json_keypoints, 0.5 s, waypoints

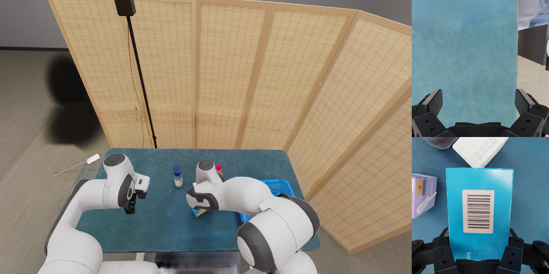R 410 -20 136, 1 0 -100, -82 -57 -1, 51. L 297 292 298, 0 0 -100, -100 0 0, 85. Camera -85 -13 1155, 69 0 -72, 3 -100 3
{"right": {"points": [409.7, -20.6, 255.7, 439.4, 0.0, 135.9, 381.4, -40.1, 135.4]}, "left": {"points": [297.3, 292.6, 417.9, 244.4, 292.6, 298.1, 349.3, 292.2, 297.7]}}

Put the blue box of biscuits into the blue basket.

{"right": {"points": [407.2, -18.1, 271.3, 419.7, -8.7, 151.4, 394.6, -26.2, 151.3]}, "left": {"points": [297.5, 292.7, 417.8, 244.4, 292.7, 298.1, 349.4, 292.3, 297.6]}}
